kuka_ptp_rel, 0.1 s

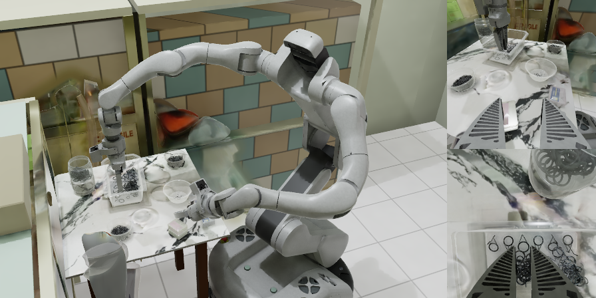R joints 50 -45 -151 -45 157 -60 -15, 509 -486 32, 1 1 -100, -45 -89 -1, 27. L joints 8 40 61 -104 -25 32 -50, 434 -126 99, -6 -77 -64, -100 8 0, 79. Base. Camera 1199 959 1276, -54 -62 -56, -75 66 0

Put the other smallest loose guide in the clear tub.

R: PTP_REL {A1 -0.06, A2 -0.02, A3 0.04, A4 -0.14, A5 -0.05, A6 0.14, A7 -0.13}
R: GRIP(28.5)
L: GRIP(80.0)
